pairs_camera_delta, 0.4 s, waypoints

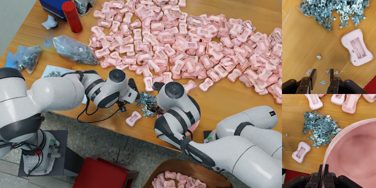R 85 90 1176, -9 29 95, 98 18 3, 7. L -111 62 1312, -3 39 92, 34 87 -36, 32. Camera 1292, 1 -39 -92

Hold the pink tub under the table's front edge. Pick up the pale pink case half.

R: position x=-100 y=+93 z=-38 rotation rx=-5.2 ry=-10.3 rz=-25.1 grip=-7 | L: position x=+0 y=-3 z=+2 rotation rx=+0.3 ry=-0.4 rz=+0.2 grip=+1
